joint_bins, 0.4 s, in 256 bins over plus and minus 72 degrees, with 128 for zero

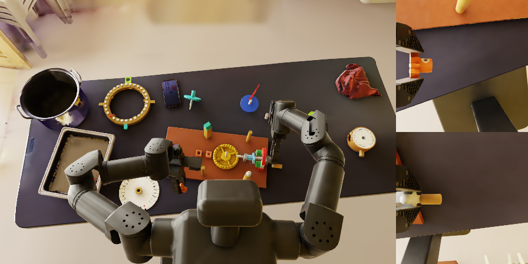R joints -85 -26 130 -56 139 -27 -87, 362 -261 52, -68 8 -73, -72 10 68, 24. L joints -62 56 -89 -132 3 62 -74, 236 155 61, -31 -8 -95, -92 26 28, 41. Camera -47 52 1351, 39 2 -92, 1 -100 -2

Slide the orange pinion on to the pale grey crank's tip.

128 128 128 128 128 128 128 0 133 119 152 115 145 145 137 0
